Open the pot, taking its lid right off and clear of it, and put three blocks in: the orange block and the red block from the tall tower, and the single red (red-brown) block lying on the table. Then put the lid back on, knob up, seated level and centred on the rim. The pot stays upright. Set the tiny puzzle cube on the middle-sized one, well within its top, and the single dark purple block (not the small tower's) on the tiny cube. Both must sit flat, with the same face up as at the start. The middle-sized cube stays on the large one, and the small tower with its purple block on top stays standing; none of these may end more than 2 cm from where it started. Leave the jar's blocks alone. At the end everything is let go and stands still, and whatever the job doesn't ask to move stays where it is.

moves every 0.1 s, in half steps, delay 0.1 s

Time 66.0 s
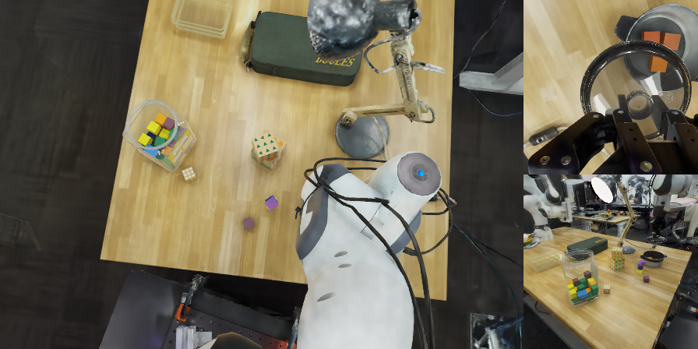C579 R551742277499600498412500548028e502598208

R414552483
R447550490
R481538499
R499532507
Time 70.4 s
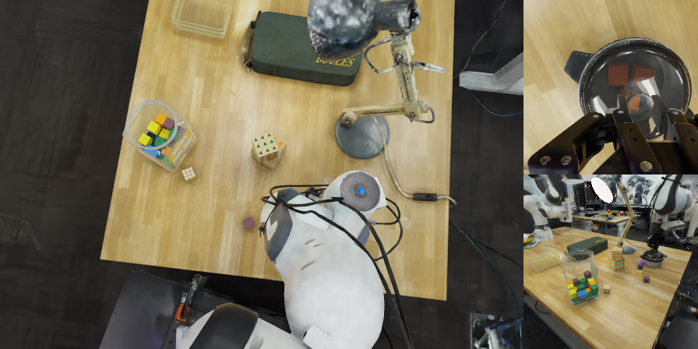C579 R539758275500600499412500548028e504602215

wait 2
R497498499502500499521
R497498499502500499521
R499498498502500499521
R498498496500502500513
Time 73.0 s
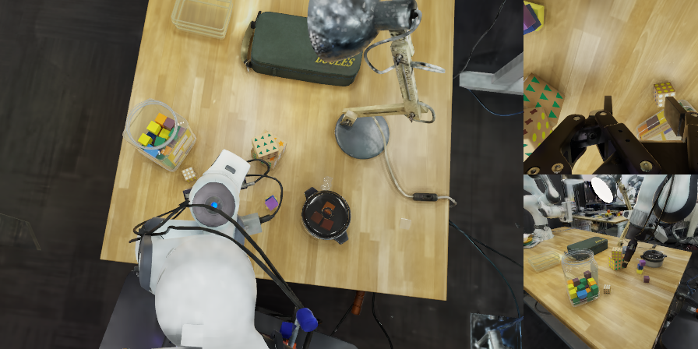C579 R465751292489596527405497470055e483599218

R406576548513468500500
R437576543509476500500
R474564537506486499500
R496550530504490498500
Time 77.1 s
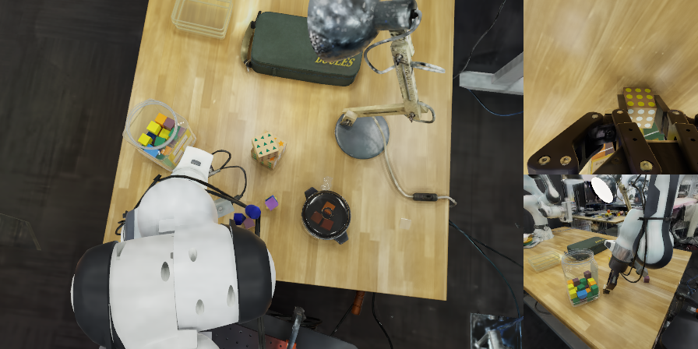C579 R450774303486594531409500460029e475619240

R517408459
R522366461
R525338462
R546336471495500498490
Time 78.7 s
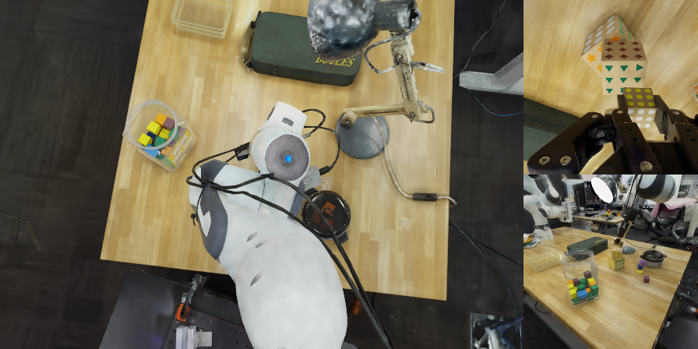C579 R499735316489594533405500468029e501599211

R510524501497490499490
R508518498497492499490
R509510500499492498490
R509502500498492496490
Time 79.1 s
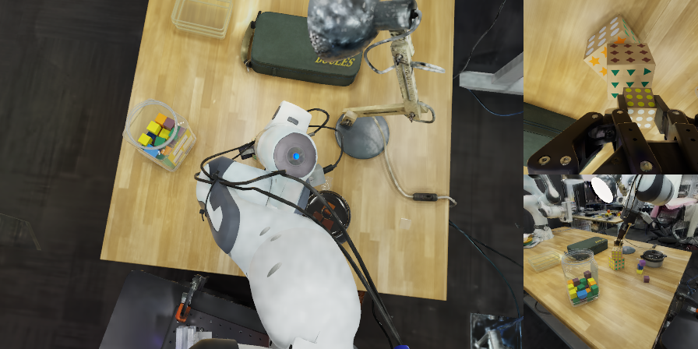C579 R500738316487594532406498467029e504601213

R509498500500492496490
R509498500500492496490
R508498498500492496490
R508498498498494496490
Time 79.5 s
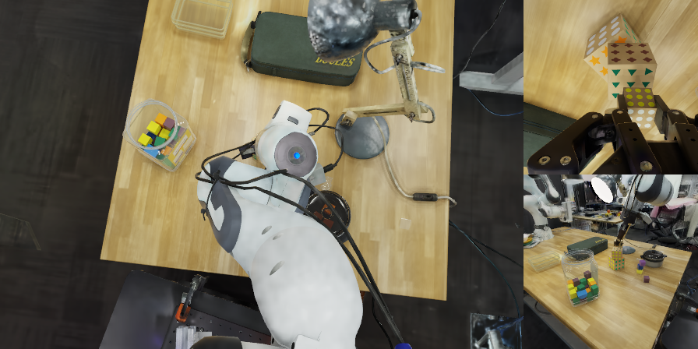C579 R500738317487594532406499466029e504601213

R507498496
R504498495
R503500496
R503498496
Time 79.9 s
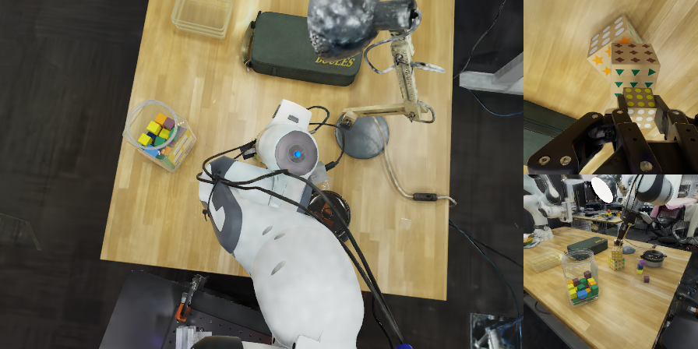C579 R500738317488594532407500464029e504601213

R503498496
hold
hold
hold
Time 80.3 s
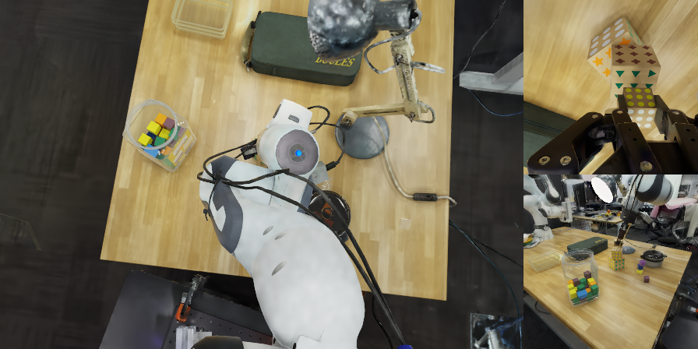C579 R501738316488594531407500464029e505601213

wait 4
R497506499
R499514498
R499522498
R499528498
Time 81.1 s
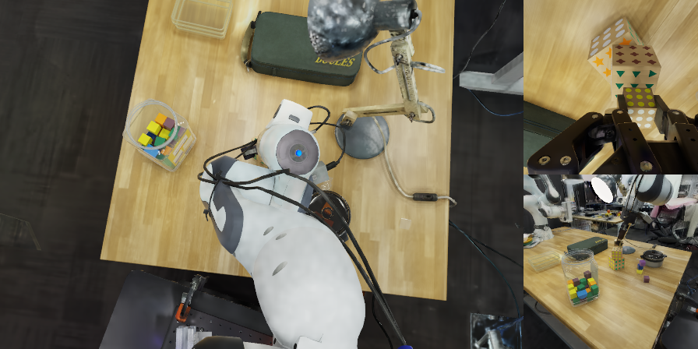C579 R501738316488594531407500464029e505601213

R497530499
R494530501
R493528504
R493524508
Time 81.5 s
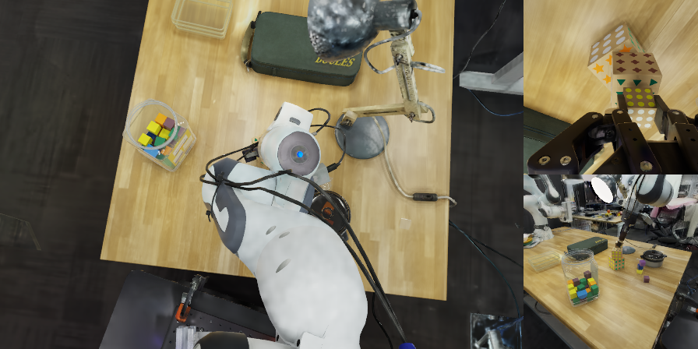C579 R501741315488595529407499463029e505602214

R494520510
R495516512
R496512514505502502490
R498512513505502502490
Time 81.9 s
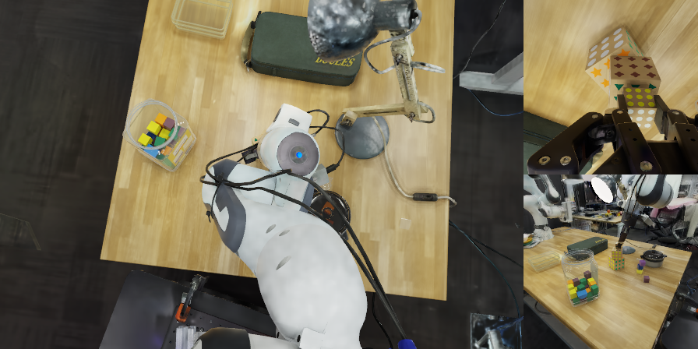C579 R501742315488595530407499463029e506603215

R497512511
R498510508
R498504505
hold
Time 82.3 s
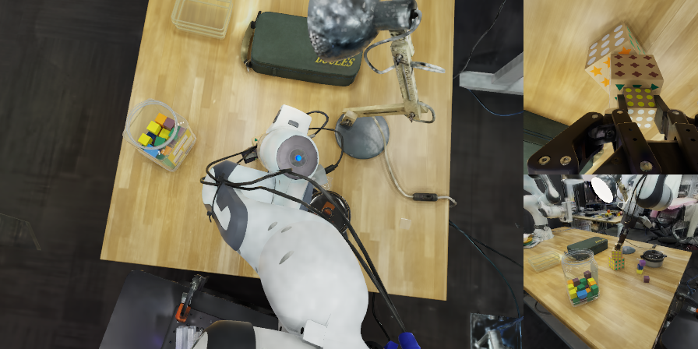C579 R501743316487594531407500463029e506604216

hold
hold
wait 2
R499498498500500500522
R499498498500500500522
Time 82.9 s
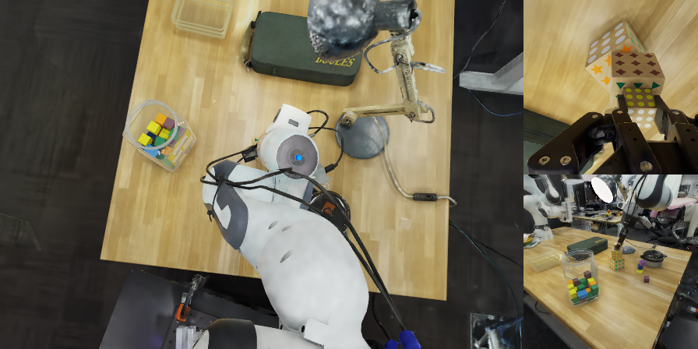C579 R501743316487594531407499463029e507604216

R499498498500500500522
R499498498500500500514
hold
hold
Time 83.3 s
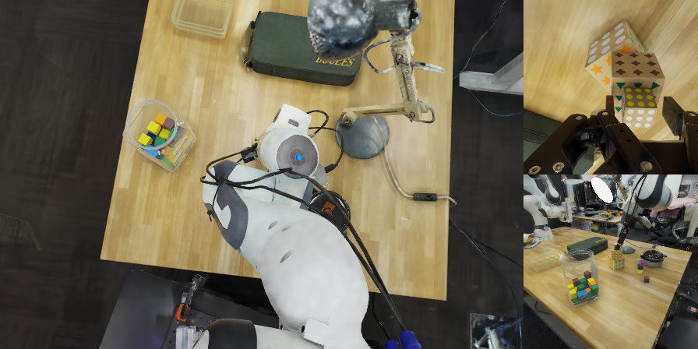C579 R501743316487594531407499463051e507604216

R500482487497500499500
R498466476
R499442469494506501500
R505422459491510500500
R501434438488520499500
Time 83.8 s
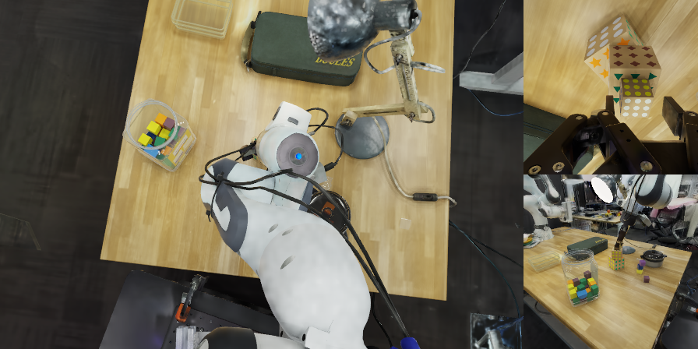C579 R500738317486594532406498465051e505602213

R496452420488528499500
R481476390482548501500
R475488368479564502500
R475496361476576502500
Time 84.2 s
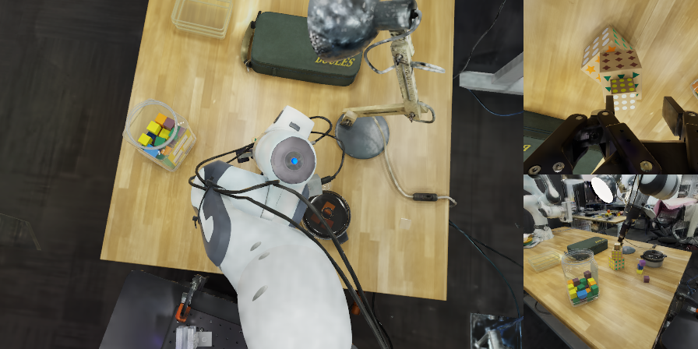C579 R498734307489595529401493485051e498595206

R477498365476582502500
R483508375475584500500
R488520384477586499500
R490536397478586501500
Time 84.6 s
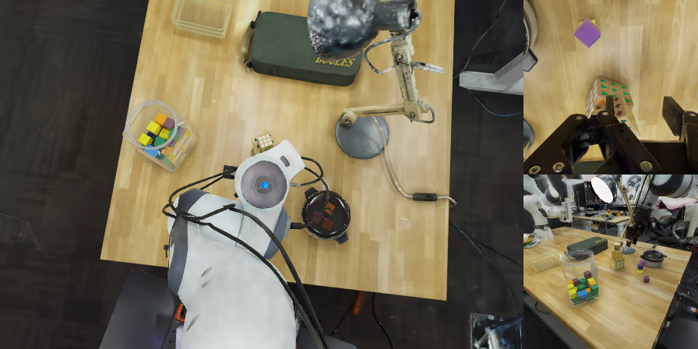C579 R493736292496598520404491527051e488591202

R491550407477586503500
R491566416477586503500
R491578423478586505500
R487596430478584505500
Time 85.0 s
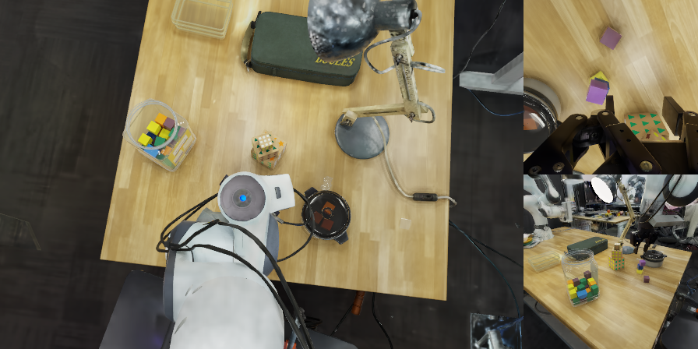C579 R492744280502599510425494566051e486591204

R484610432479580507500
R486604449483560507500
R489594467489544506500
R498570488495526503500
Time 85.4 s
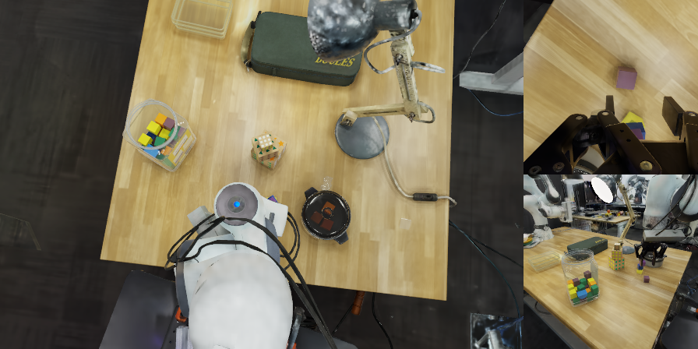C579 R489758270501600501452499588051e488596213

R502552499496514502500
R503532505498506501500
R503518505
R502510504
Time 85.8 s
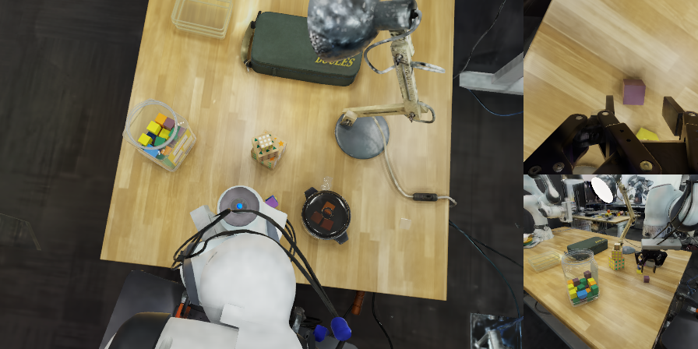C579 R489764270500600500458500591051e489600219

R503506501
R503506501
R502506499
R502504499
R500504500
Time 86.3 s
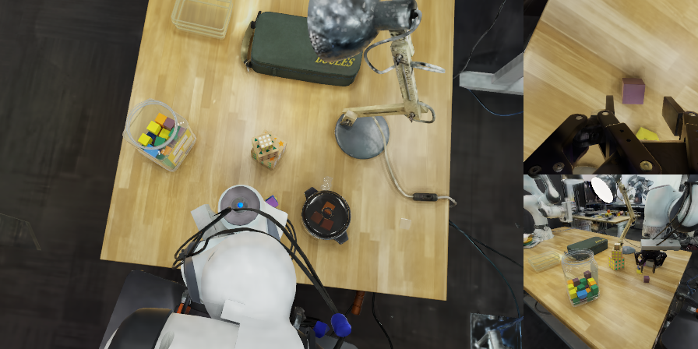C579 R490764270500600500458500591051e489600220

hold
hold
hold
hold
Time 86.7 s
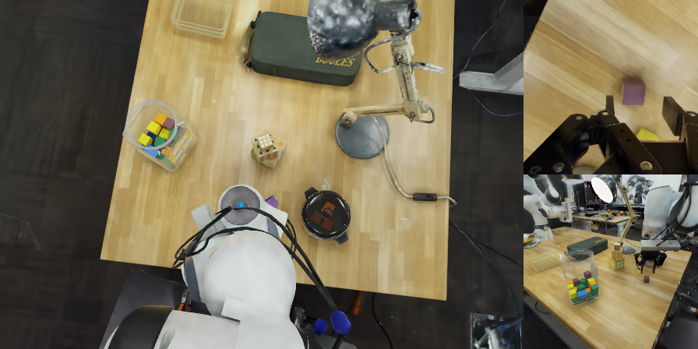C579 R490765270500600500458500591051e489601221

hold
R501510502
R503522505500502500500
R501538506
R501552506
R498552505
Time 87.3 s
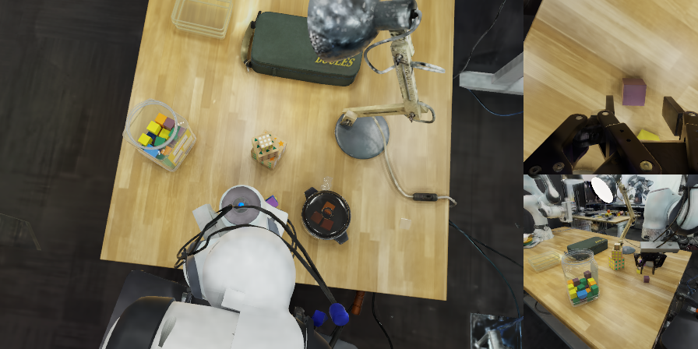C579 R490768271500600500458500591051e489603224

R499548503
R499538503
R500528504
R500516504
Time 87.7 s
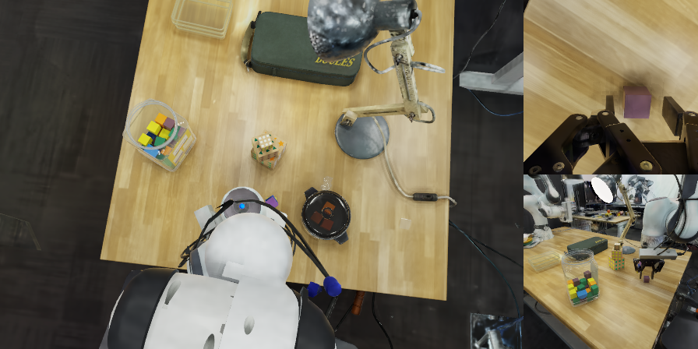C579 R490774271500600500458500591051e489608229

R502506504
R501502502500502500460
R500498500500502500460
R500498500500502500460
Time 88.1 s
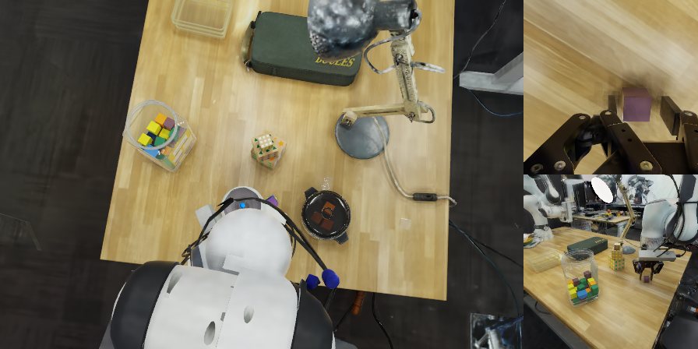C579 R490775271500600500459500591038e489609230

R500498500500500500462
R500498500500500500472
R499498498500500500474
R499482489497500499474
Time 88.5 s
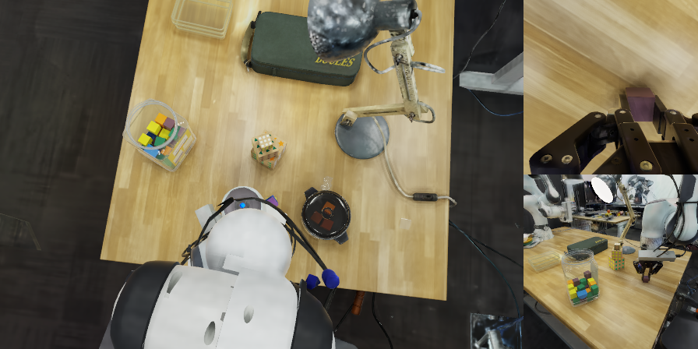C579 R490775272500600500459500591025e489608229

R496468480496500500474
R495436482
R492408486
R489374506
R485354519
R480342534496500497490
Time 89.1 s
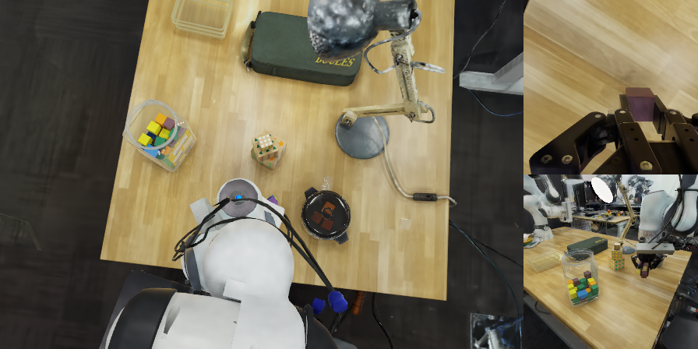C579 R487763276499600499460500592025e488601220

R476340540496500497490
R479354559
R485370578497500499490
R504410600
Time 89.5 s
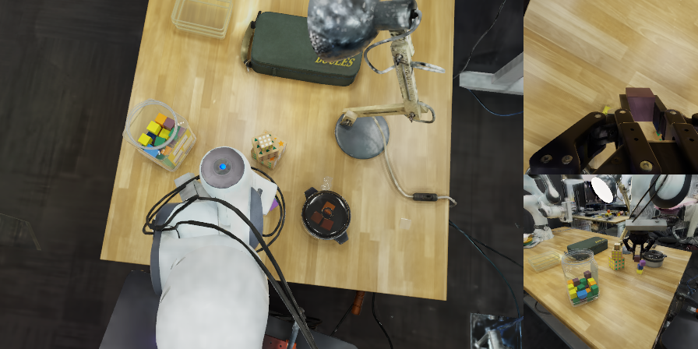C579 R483741286501600500462500592025e484593208

R519444615496502502490
R545462621496502505490
R563470625494502506490
R577474609494500506490
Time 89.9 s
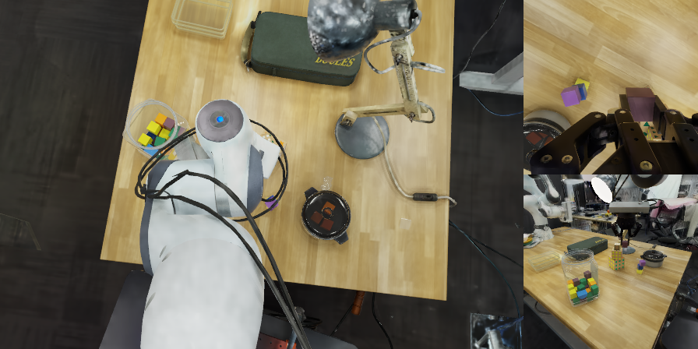C579 R488731304502600502464499593025e484593209

R580474593494498506490
R562494564496498505490
R542512543496496505490
R519526522495494503490
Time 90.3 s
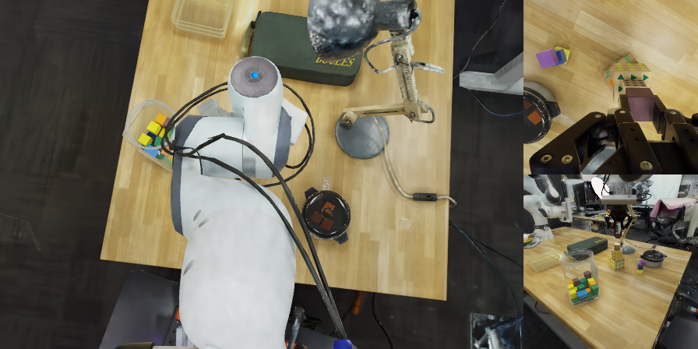C579 R499728316501600502466498594025e489597215

R505530509495494503490
R499520503495494503490
R499510503495496503490
hold
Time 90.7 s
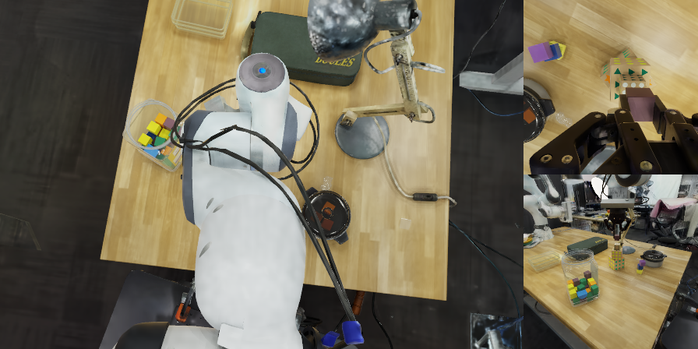C579 R500731317501600501465499594025e490600218

hold
hold
R498502496
R498502496
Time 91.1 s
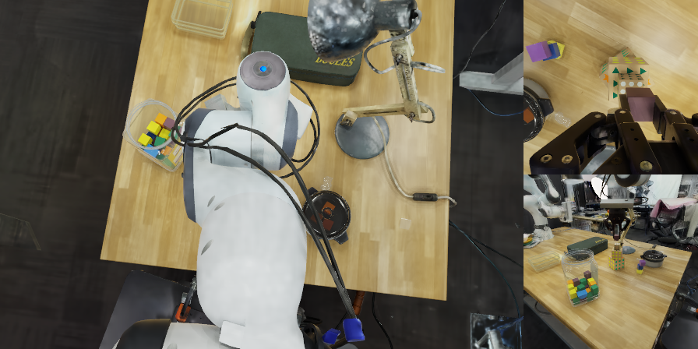C579 R500731317501600500465500594025e491600219

hold
hold
hold
hold
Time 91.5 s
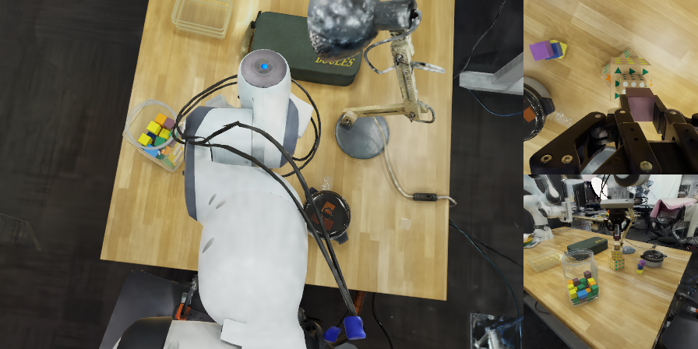C579 R500731317501600499463501593025e491600219

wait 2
R499508498
R501516497
R502522499
R504526500
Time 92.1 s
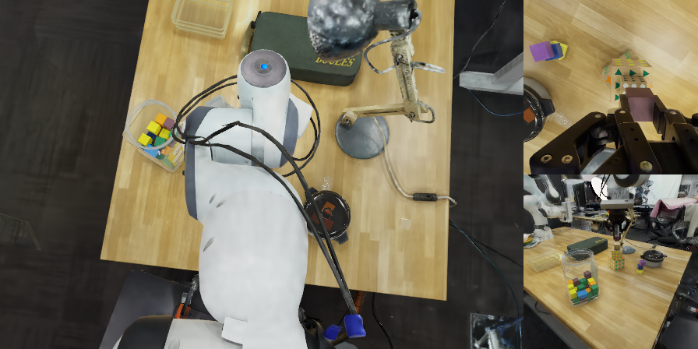C579 R500733317500600498463502593025e491601220

R505524502
R507520505
R507516508
R507514510506500499490
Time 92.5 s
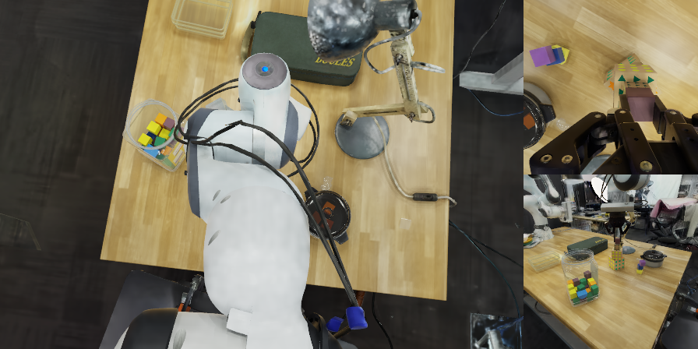C579 R499736316499600497463503593025e492602221

R509510509506500499490
R509506509506500499490
R510504506505500497490
R510504506
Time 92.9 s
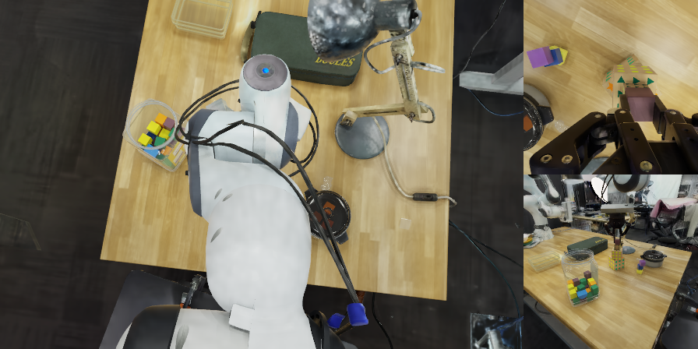C579 R499736316499600497463502593025e492602221

R508504507
R507504505
R504504500
hold
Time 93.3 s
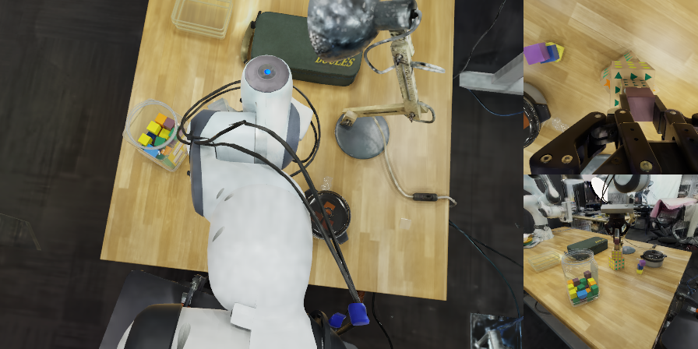C579 R501737317499600499463500593025e493602222

hold
R498500496
R497500495
R497498495
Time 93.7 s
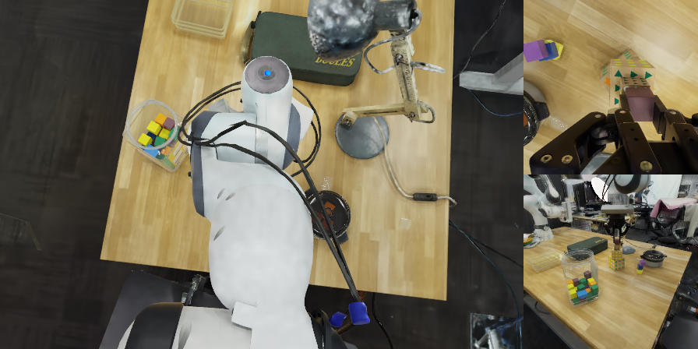C579 R501737318500600499463500593025e493603222

R497498495
R497498495
R497498495
R498498496
R498498496
R498498496
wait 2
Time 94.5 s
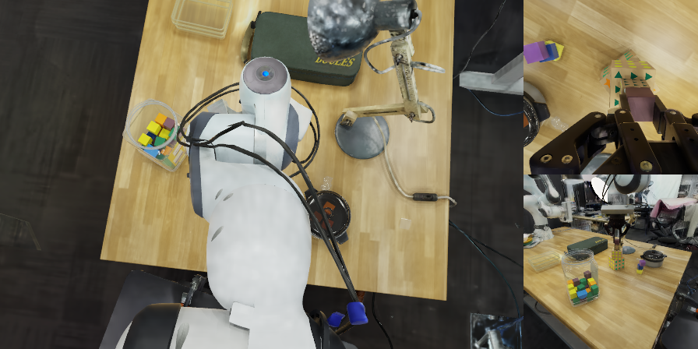C579 R500737317500600499463501593025e492602222

hold
hold
hold
R503498501500500500522
R503498501500500500522
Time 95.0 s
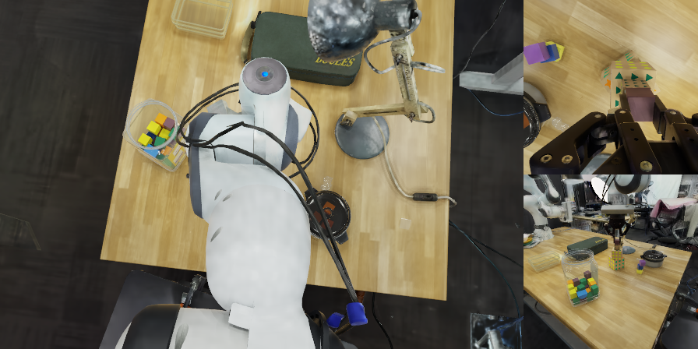C579 R500737317500600499463501593025e492602221

R503498501500500500522
R501498502500500500514
hold
hold
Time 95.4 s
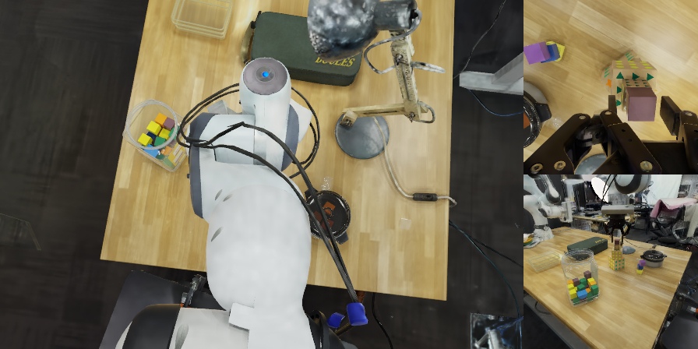C579 R500737317500600499463501593047e492602221

R498480492498500501500
R497464481496500502500
R496434480496500502510
R493408479496500502510
